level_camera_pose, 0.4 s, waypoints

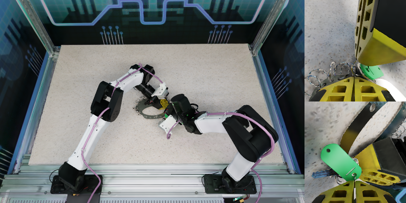R 76 906 493, -33 69 65, -73 -62 29, 3. L 57 934 514, 73 49 -48, -49 -12 -86, 2. Camera 953, -1 86 50, 100 1 0
R519727373467569565427438529003 L514733378573549452451488414002

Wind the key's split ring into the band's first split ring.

R520729372467569564427438530000 L515733378573548451450488414000
